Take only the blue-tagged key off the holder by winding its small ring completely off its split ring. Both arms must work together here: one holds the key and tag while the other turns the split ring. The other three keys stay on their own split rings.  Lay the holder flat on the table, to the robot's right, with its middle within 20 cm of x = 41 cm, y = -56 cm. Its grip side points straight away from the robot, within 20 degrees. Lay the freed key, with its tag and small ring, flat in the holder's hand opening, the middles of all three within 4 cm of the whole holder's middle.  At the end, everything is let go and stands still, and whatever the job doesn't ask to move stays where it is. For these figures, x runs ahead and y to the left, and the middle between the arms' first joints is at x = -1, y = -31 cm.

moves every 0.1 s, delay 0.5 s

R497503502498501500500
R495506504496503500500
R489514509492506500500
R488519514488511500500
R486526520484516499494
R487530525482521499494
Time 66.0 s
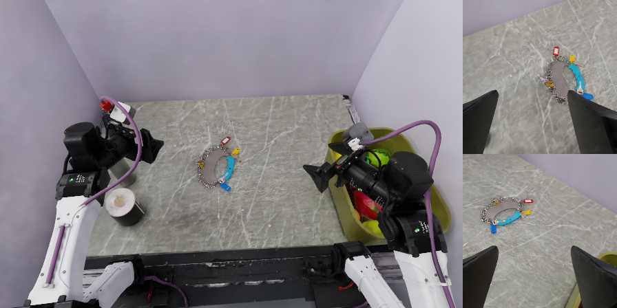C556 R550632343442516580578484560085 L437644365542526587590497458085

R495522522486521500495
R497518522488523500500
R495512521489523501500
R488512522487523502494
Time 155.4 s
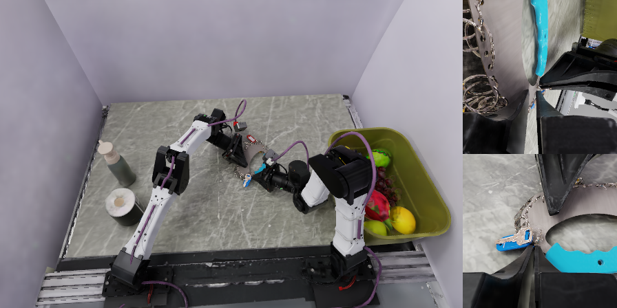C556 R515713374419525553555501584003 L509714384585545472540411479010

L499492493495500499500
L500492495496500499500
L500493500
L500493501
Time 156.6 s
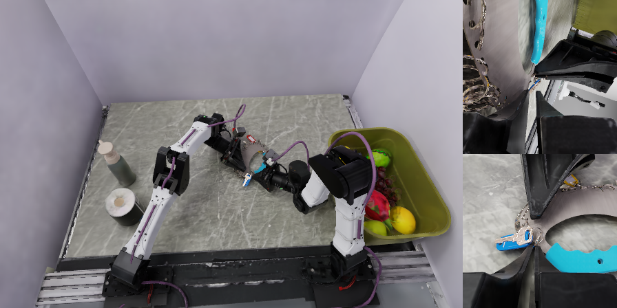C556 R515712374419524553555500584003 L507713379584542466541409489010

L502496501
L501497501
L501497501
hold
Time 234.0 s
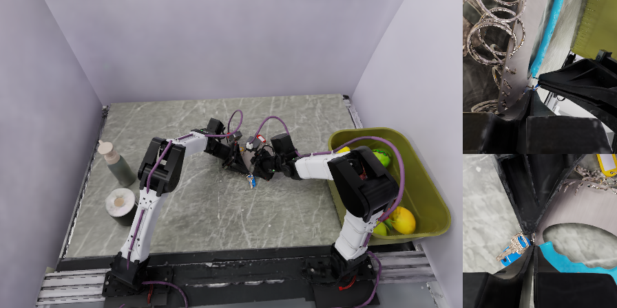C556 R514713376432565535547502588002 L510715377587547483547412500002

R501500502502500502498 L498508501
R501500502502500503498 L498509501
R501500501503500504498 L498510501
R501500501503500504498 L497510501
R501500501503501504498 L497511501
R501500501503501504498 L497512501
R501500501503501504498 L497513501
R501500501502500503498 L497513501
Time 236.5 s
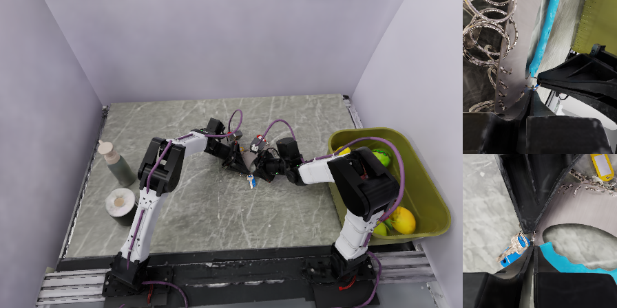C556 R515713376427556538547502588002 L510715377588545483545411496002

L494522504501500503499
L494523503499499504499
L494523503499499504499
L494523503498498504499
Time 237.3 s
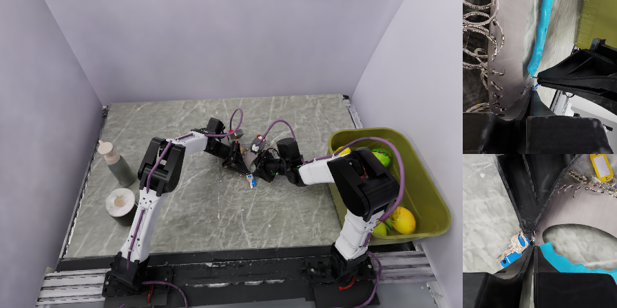C556 R515712376426555539547502588002 L510715377588544482542410488002

R501501501502500503498 L494523503498498505499
R501501501504500505498 L493523504498498505499
R501501501505500508498 L493524504498498505499
R500502502505500509498 L493524504498498505499
R500503502504500509498 L492526505498497506499
R499504503504500509498 L492527505498497507499
R499504503505500509498 L491528505498497507499
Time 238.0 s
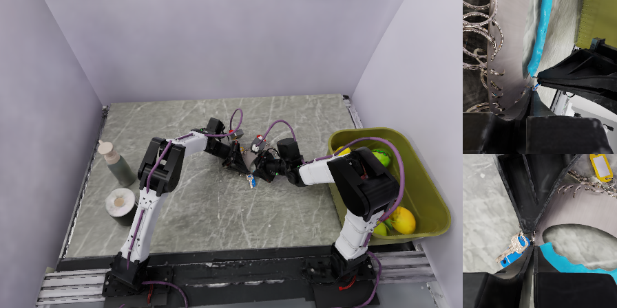C556 R515712376425552540547501588002 L510715377588543482542410487002

R499504503505500509498 L491528506498497507499
R499503503504500507498 L491528505497497507499
R499503503502500505498 L491528505497497507499
R499503502 L491528505497496507499
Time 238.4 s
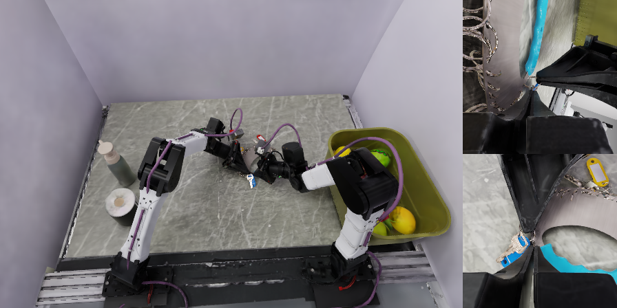C556 R515712376421545542547501588002 L510714377589542482541410487002

R499503502 L491528505497496507499
R499503502 L492528505497497507499
R499504502 L492528505497497507499
R499504502 L492528505497496507499
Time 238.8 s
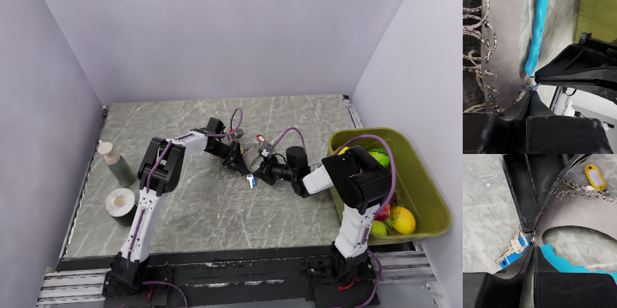C556 R515712376418538543547501588002 L510714377589542482540410486002

R499504501 L492529504497496507499
R499505501 L492529504497497507499
R499505501 L492529504497497507499
R499505501499500499498 L493527504496495510499
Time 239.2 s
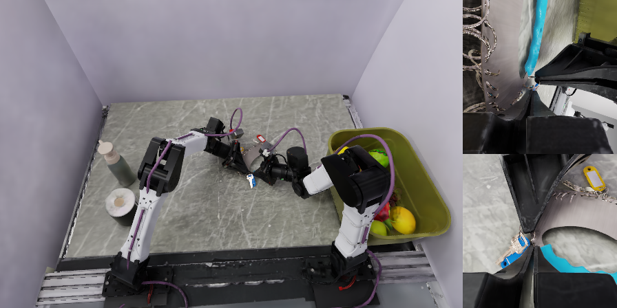C556 R515712376418537544547502588002 L510714377589542482540410486002

R499504501499500498498 L494525504496494512499
R499504501498500496498 L495523504495493515499
R499504501497500495498 L496520504496493517499
R499504501497500494498 L497517504496492519499
R499502503497500493498 L498513504497492519499
R499500503497500493498 L499510505497492519499
R498500503497500492498 L500507504498492519499
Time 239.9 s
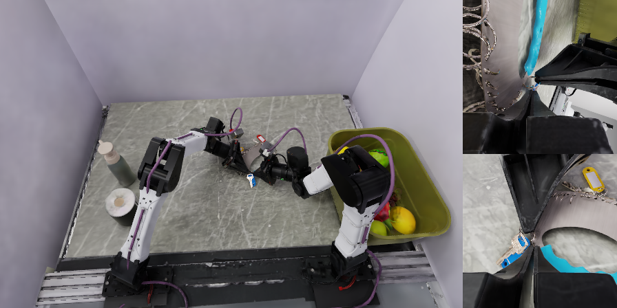C556 R515712376418537543547502588002 L510714377588544482542410488002

R499500501498500492498 L500506504498493519499
R498500500498500491498 L500504503498493519499
R498500500498500491498 L500502504498493518499
R498500500497500491498 L501500503498493517499
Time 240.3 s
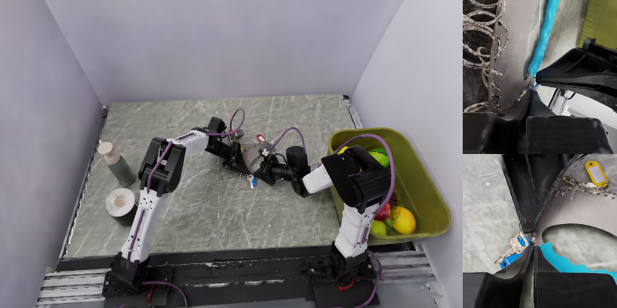C556 R515713376418540542547504588002 L510715377585551483550414493002

R498500499497499491498 L502499503498493517499
R498500498497499491498 L503496502499493516499
R498500498497499492498 L502497502499494513499
R497501496497499494498 L502498500499495510499
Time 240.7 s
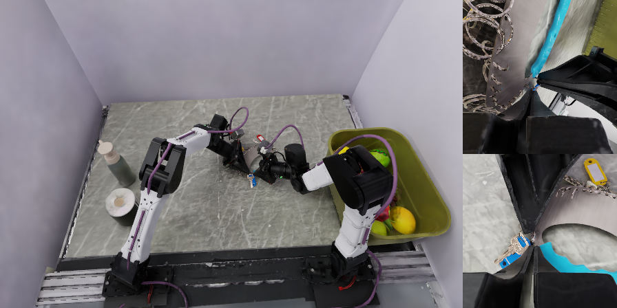C556 R515713377420544542548503588002 L511714378579560486560420497002

R497501496498499495498 L501498500499497507499
R497500496499499495498 L501497500499497506499
R497500496499499496498 L501497501500498505499
R497500497499499496498 L501497501500498504499
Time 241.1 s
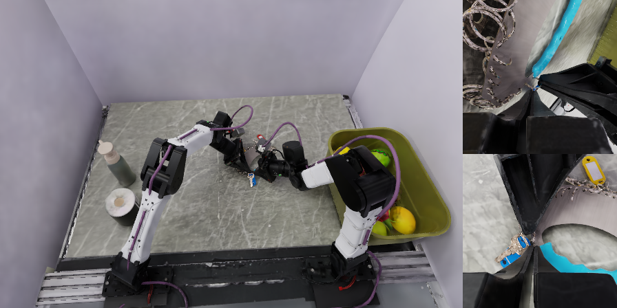C556 R516712378423548542549503587002 L511714379572568488569427500002

R498501497498499498498 L502497501500498503499
R499502497 L502498501
R499502496 L502498501
R499501497 L502498501
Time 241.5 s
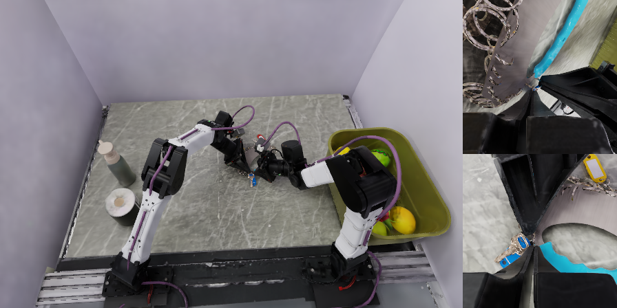C556 R515713378424550542549502587002 L511714378570570488571429502002

R499501497 L502497501
R499501497 L501497502
R498501498 L501497502
R498501497 L501497502
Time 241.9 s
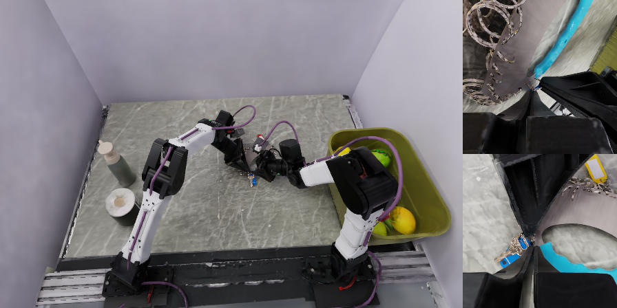C556 R515712378425552541549501587002 L511714378568572489573432504002

R499501498 L501497502
R499501498 L501497502
R498501498 L501497502
R498501498 L501497502
R499501498 L501497501
R499501498 L501497502
R499501498 L501498502
R499501498 L501498501
R499501498 L501498501
R499501498 L501498500
R499501498 L501498500
R499501498 L501497500
L501497500
L501496499
L502496499
L502496499
L502497499
R500502498 L501498498
R500502498 L501498497
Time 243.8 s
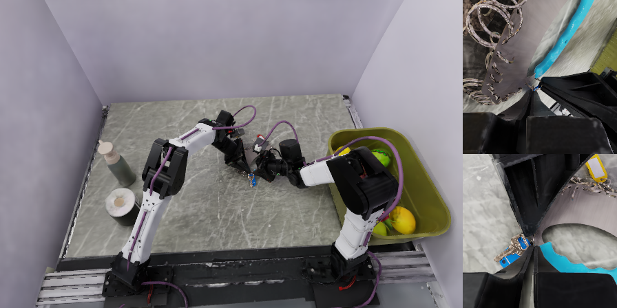C556 R515712378425552541549501587002 L511714378568573489573432504002

R500502498 L500498496
R500502498 L500499495
R501502498 L499500494
R502503499 L499501494
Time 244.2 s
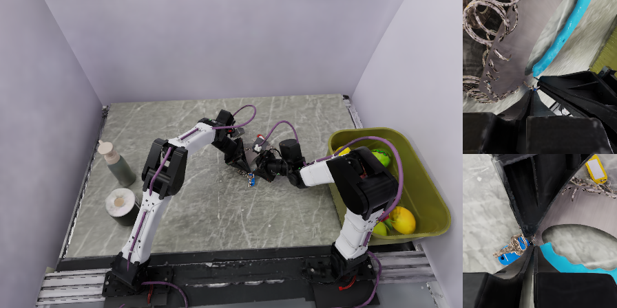C556 R515712378425551541548501588002 L511713378568573489573432504002

R503503500 L499502494
R503503500 L499502494
R503503500 L499502494
R503503500 L499502494
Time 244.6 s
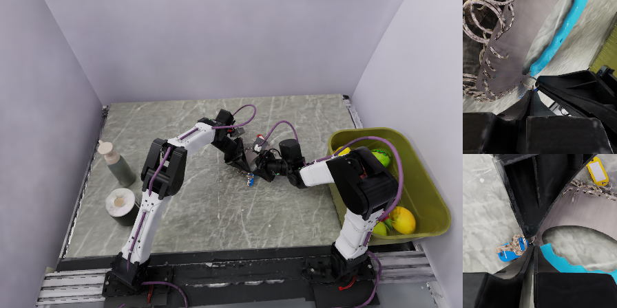C556 R514712377424551540547501588002 L511712378568573489573432504002

R503503500 L499502494
R503503500 L499502494
R503503500 L499502494
R503503500 L499502495
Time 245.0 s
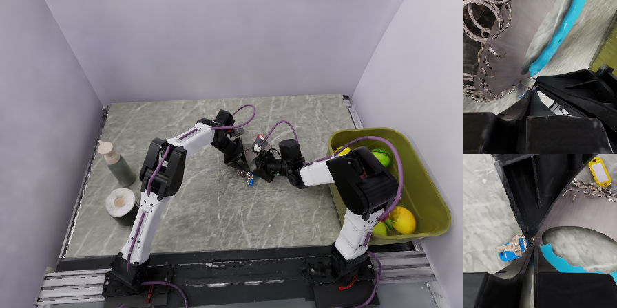C556 R514712377423551540547502588002 L511712377568572490573432503002

R503503500 L500502495
R503503500 L500502496
R503503500 L500502496
R503502501 L500502496
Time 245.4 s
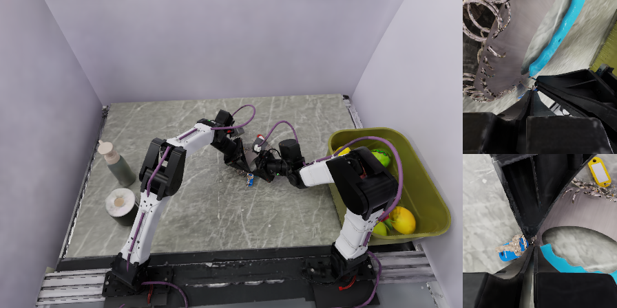C556 R514712377423551540547502588002 L511712377569572491573431503002

R503502501 L500502496
R503502501 L500501497
R502502501 L500501497
R502501501 L500501497
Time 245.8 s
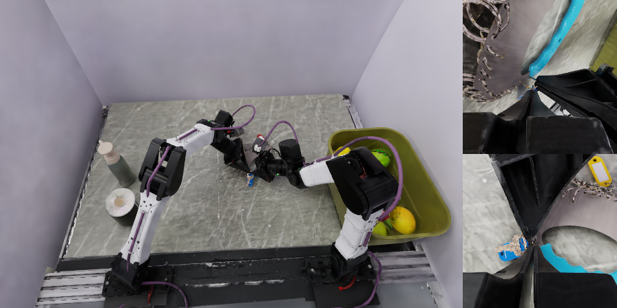C556 R514712377423551540547502588002 L511712377569572491573431503002

R502501501 L500501497
R502501501 L499502497
R502501501 L499503497
R502501501 L499504497
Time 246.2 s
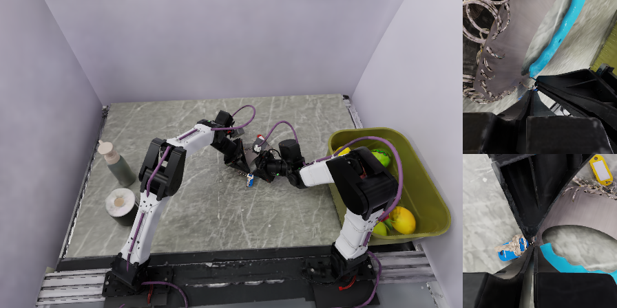C556 R514712376424551539547503588002 L511712377569572490573431503002

R502501501 L498505497
R502501502 L498505497
R502501502 L498506497
R502500503 L497506498
R501499503 L497506498
R501499503 L497506499
R501499504 L498506499
R501499503 L498506499
R501499503 L498506499
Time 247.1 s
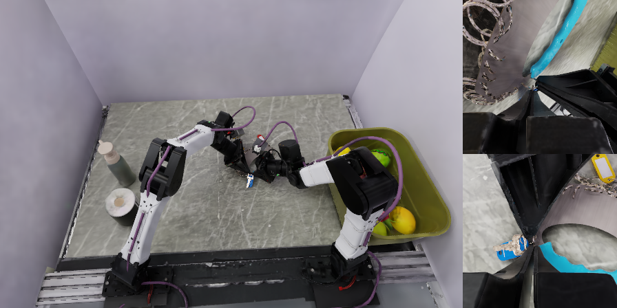C556 R514713376424552539547503588002 L511713377569572490573431503002

R501499504 L498506499
R501499504 L498505499
R501499503 L498505499
R501499504 L498505499
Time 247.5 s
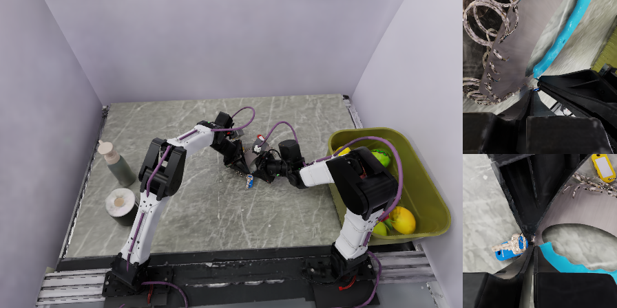C556 R514713376424552539547503588002 L510714376568572490573431504002

R501499504 L498504499
R501499504 L499504499
R501499504 L499504499
R501499503 L499503499
R501499503503501501498 L498505499
R501499503504501502498 L497505500
R501499503504501504498 L496506500
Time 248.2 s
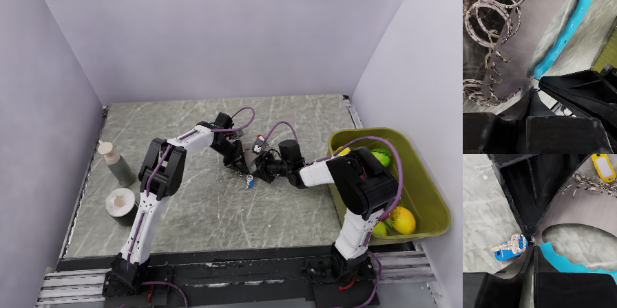C556 R514713376424552539547503588002 L510714376569572490572431504002

R501499504504501505498 L495507500
R501499504504500506498 L495508500
R501499505505500507498 L495509500
R501499505505500507498 L494510501
R501499506505500508498 L493511502
R501499506505500508498 L492512502
R501499506505500508498 L491513503500500503499
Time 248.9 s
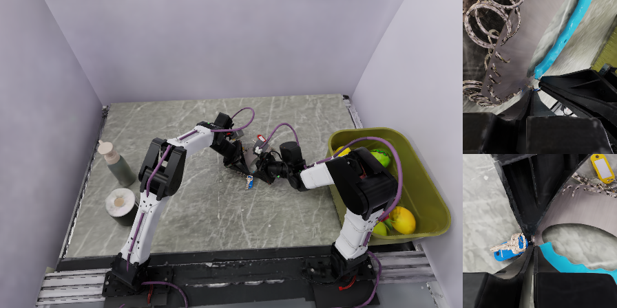C556 R515713375423549541547502588002 L510714376569571489572430503002

R501499506505500507498 L490515503500500503499
R501499506505500507498 L490516503500500504499
R501499506505500507498 L489517503500499504499
R502499505505500507498 L489518503500499504499
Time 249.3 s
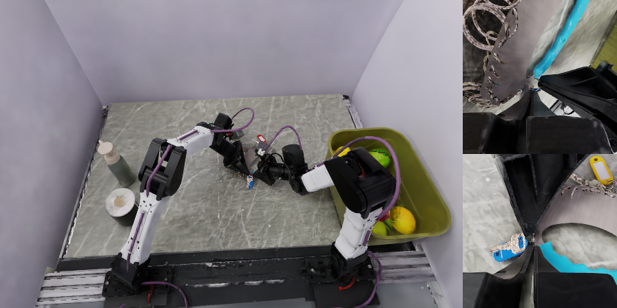C556 R515713375421544542548502588002 L510714376570570489571430503002

R502499505505500507498 L488519503499499505499
R502499505505500507498 L488520504500499505499
R503499505504500506498 L488520504500499506499
R503499505503500504498 L488520503500498506499
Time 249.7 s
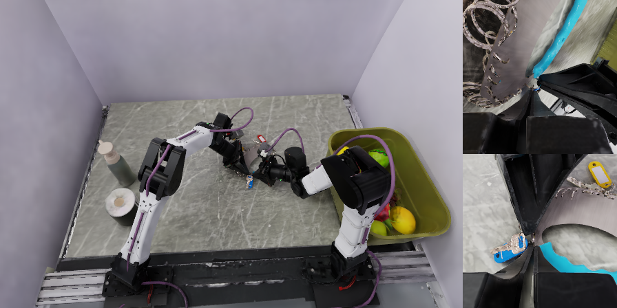C556 R514713375418538543548502588002 L510714376571570489570429502002

R503499505502500503498 L489520503499498506499
R503499505 L489521503499498506499
R503499505 L489521503499498507499
R503499505 L489520503500498507499
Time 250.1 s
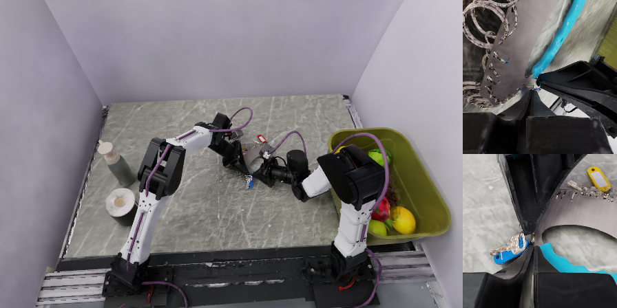C556 R514713376416532544547502588002 L509714376572569489569428501002

R503499505 L489520503500498507499
R503499505 L489521503499498507499
R503499505 L487520504499498507499
R503499505 L487520504500498507499
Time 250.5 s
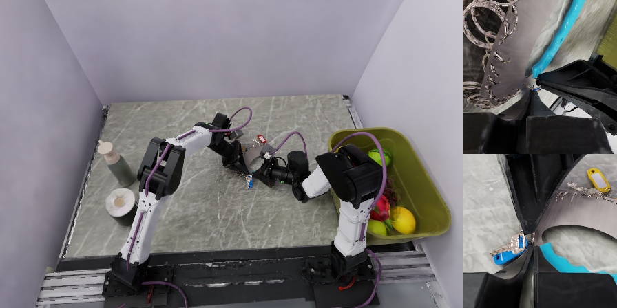C556 R514713376416532544547502588002 L509714376572568488569427501002

R503498505 L485520505500498507499
R503498504 L484520505500498507499
R503498504 L483520506499498507499
R503498504 L483520506499498507499
R503497504 L481520507499498507499
R503497504 L481520507499498507499
R503497504 L480520508499497508499
R503497505 L479520509499497508499
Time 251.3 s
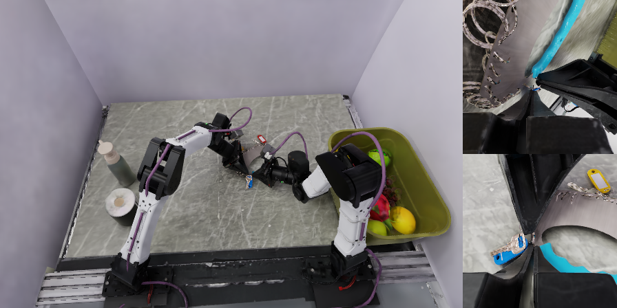C556 R514713376416531544547503588002 L509714376572568488568427501002

R503497505 L478520509498497508499
R503496505 L477520510498497508499
R504497505 L477520510499497508499
R504497506 L478520510499496508499
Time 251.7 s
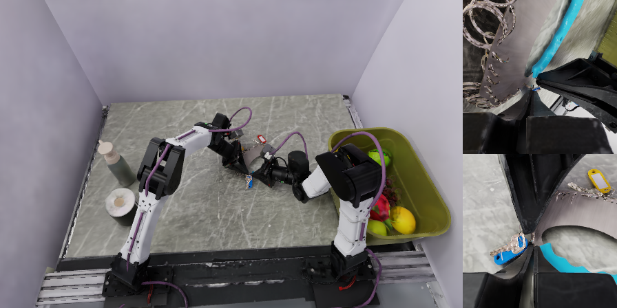C556 R514713375415531544547503588002 L509714376573568488568427500002

R504497506 L478521511499496508499
R504497506 L478521511498496508499
R505497506 L478521511499496508499
R504498506 L478521511498496508499
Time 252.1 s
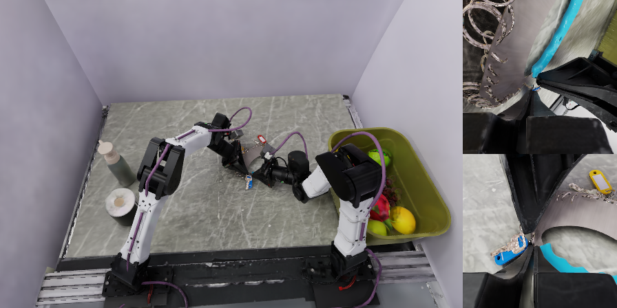C556 R514712375415530543546503589002 L509714376573568487568427499002

R505498506 L479521511499496508499
R505498506 L479521511499496508499
R505498506 L479521511499496508499
R505498506 L479521511499496508499
R505498506 L478522511499496508499
R505497506 L478524511499496508499
R505497506 L478525511499496508499
R505497506 L478527511498495508499
R505496506 L477529511498495508499
R505496506 L477530511498495508499
R505496506 L477532511499495508499
R505496506 L477533511499495509499
R505496506 L476535512499495509499
R505495506 L476536512499495510499
R505495506 L476537512499495510499
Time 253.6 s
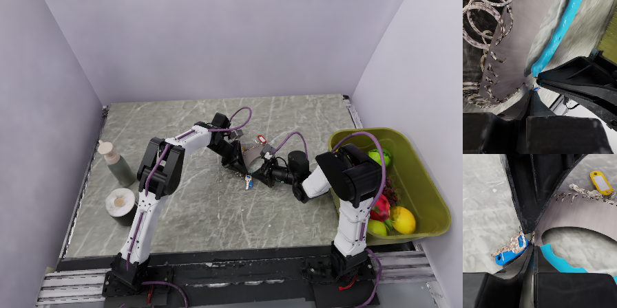C556 R514712375415530543546503589002 L509714376573567487568426499002

R505494506 L475538512499495510499
R504494507502502500498 L475538513500495510499
R504494507502502500498 L475538512500495511499
R504494507502502500498 L475538512500495511499
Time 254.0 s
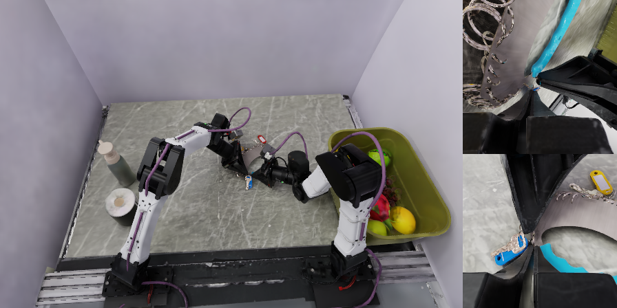C556 R514712375415531543546503589002 L509714376574566487566425499002

R504493507503502500498 L475537513500495511499
R505493507502502500498 L475537512500495511499
R504494507502502500498 L475537513500495512499
R504493507502502500498 L475538513500495512499
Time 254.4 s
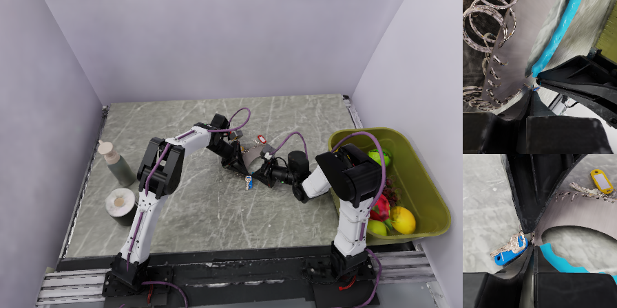C556 R514713375415531543546503589002 L509714376575565486565424500002

R505494507502502500498 L475537513500495512499
R505493507502502500498 L474538513501495512499
R505493507503502500498 L474539513501495512499
R504493507503502500498 L473540513501495512499
R504493507502502500498 L472541514501495512499
R505492507502502500498 L471542514501495512499
R505492507502502500498 L471542514501495512499
R504492507503502500498 L470543514501495513499
R504492507503502500498 L469544514500495513499
R504491507502502500498 L468545515500495513499
R505491507502502500498 L468545515500495513499
R504491507503502500498 L467546515501494514499
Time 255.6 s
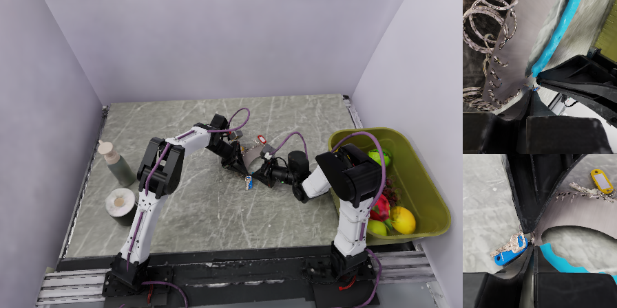C556 R514713375415531543546503589002 L509714376576564486565424500002

R504491507503502500498 L467547515501494515499
R504491507503502500498 L467547515501494515499
R505491507503502500498 L467547515501494515499
R504491507503502500498 L467547515501494515499
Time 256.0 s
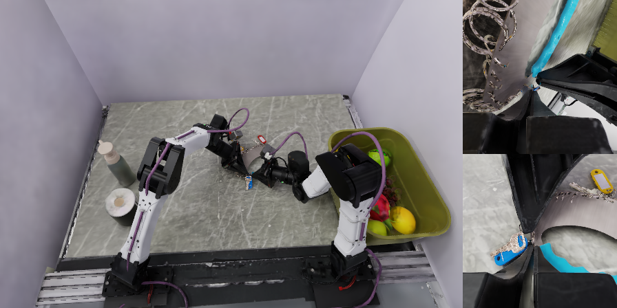C556 R514713375415531542546503589002 L509714376577562485563422500002

R505491507503502500498 L467547515501494515499
R505491507503502500498 L467546515501494516499
R504491507503502500498 L467547515501494516499
R505491507503502500498 L467547515501494516499
R504491507503502500498 L467547515501494516499
R504491507503502500498 L467546515503496515499
R505491507503502500498 L467546515506498515499
R505491507503502500498 L468546515508500514499
R505491507503502500498 L468545515509501514499
R505491507502502500498 L468545515510501514499
R505491507503502500498 L469545515511502515499
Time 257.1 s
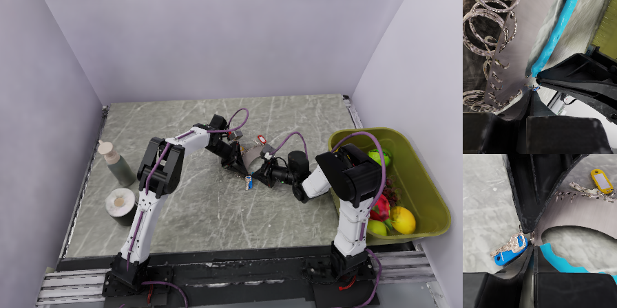C556 R514713375415531542546503589002 L509714376577561484562422499002

R505491507503502500498 L469544515511502515499
R505491507503502500498 L469544515512502515499
R505491507503502500498 L469544515512502516499
R505491507503502500498 L470543514512502516499
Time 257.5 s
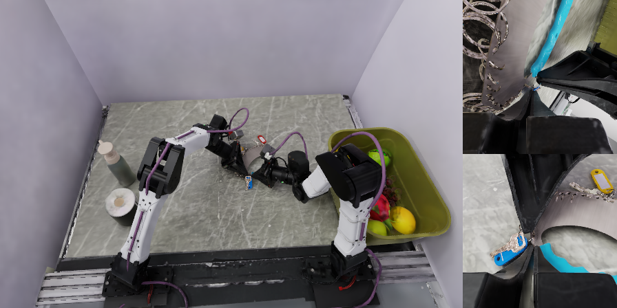C556 R514713375415531542545504589002 L509714376578560484560420492002

R505491507503502500498 L470543514512502516499
R505491507503502500498 L470543514513502516499
R505491507503502500498 L470543514513503517499
R505491507503502500498 L470542514514503517499
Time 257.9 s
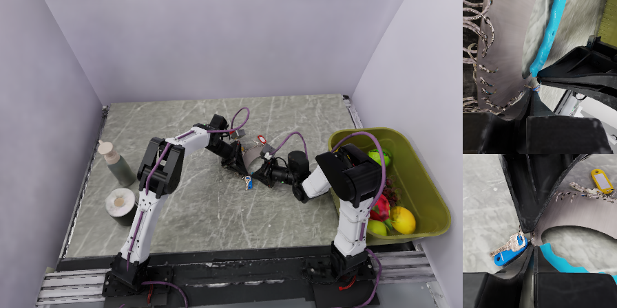C556 R514713375415531542545504589002 L509714376579559484557420482002

R505491507503502500498 L470542514511501518499
R505491507503502500498 L470542514509498518499
R505491507503502500498 L471542514507496519499
R505491507503502500498 L470542514506495519499
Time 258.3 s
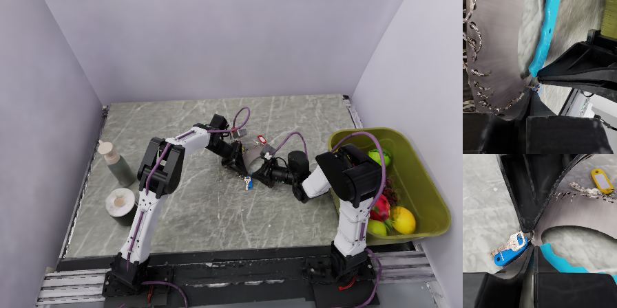C556 R514713375415531542545504589002 L509715376580558483553420473002

R505491507503502500498 L470542514506495519499
R505491507503502500498 L471542514505495519499
R505491507503502500498 L471542514505495519499
R505491507503502500498 L471542514505495519499
